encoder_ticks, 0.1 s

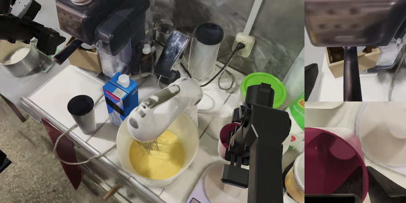R joints 19 113 104 -71 0 89, 396 -223 149, 18 7 -98, -93 -33 -19, 3. L joints 0 69 73 -45 -1 0, 346 365 290, 77 2 -64, 2 -100 -1, 86. Camera 47 -211 789, 46 33 -82, 59 -81 0
2260,3329,3234,1245,2043,3063,3,2052,2828,2884,1537,2038,2048,86

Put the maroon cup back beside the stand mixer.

2286,3456,3401,1219,2046,3066,0,2052,2828,2884,1537,2038,2048,86
